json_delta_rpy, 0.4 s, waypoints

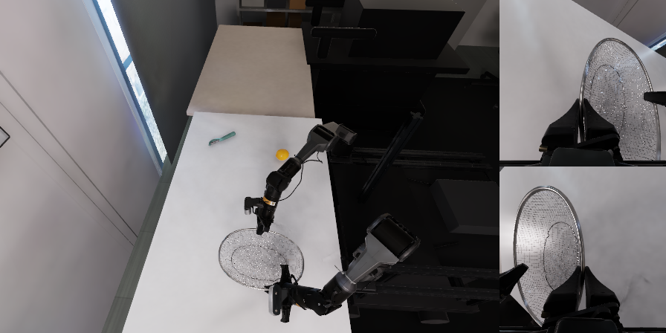R 369 191 70, 24 47 -85, 7 -88 -47, 7. L 324 396 70, 67 -24 -71, 5 -93 37, 6. Camera 371 617 1001, 5 -62 -78, -100 -9 0

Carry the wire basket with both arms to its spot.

{"right": {"position": {"x": -0.2, "y": 1.3, "z": -8.4}, "rotation": {"roll": 0.6, "pitch": 1.7, "yaw": -1.9}, "grip": 0.01}, "left": {"position": {"x": -3.5, "y": 0.9, "z": -9.7}, "rotation": {"roll": -0.4, "pitch": 2.0, "yaw": 1.8}, "grip": 0.00}}
